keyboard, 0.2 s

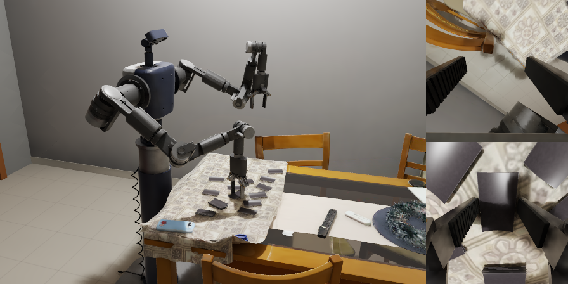R 117 860 1637, 0 100 0, 67 0 -74, 53. L 252 560 2097, -5 100 1, -89 -4 -46, 75. Camera 869, 0 34 94, 100 0 0

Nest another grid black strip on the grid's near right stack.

R> r1 x9
